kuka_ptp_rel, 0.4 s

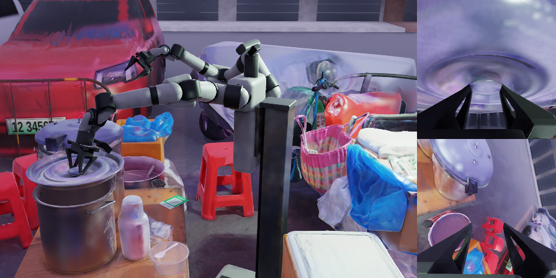R joints -50 26 -22 -110 -13 26 -68, 625 21 552, 47 65 -60, 74 8 67, 60. L joints -7 107 -3 -73 -22 -44 -55, 377 700 376, 10 38 -92, -96 27 1, 51. Torso joints 693. Base. Camera -644 1765 999, 42 -84 -34, -90 -44 0

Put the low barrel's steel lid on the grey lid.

R: GRIP(59.9)
L: PTP_REL {A1 0.28, A2 0.38, A3 0.22, A4 0.00, A5 -0.09, A6 0.00, A7 0.42}
L: GRIP(9.5)
